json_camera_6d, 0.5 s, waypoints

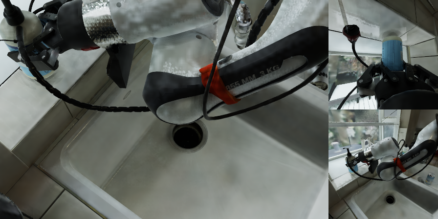R -242 -118 607, -89 8 46, -16 87 -46, 60. Camera 665, 0 -45 -89
{"arm": {"position": [-0.242, -0.118, 0.607], "rotation": [0.438, 0.478, 0.761, -0.158, 0.874, -0.459], "gripper": 0.060}}

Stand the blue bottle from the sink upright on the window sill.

{"arm": {"position": [-0.245, -0.132, 0.600], "rotation": [0.416, 0.475, 0.775, -0.166, 0.878, -0.449], "gripper": 0.021}}
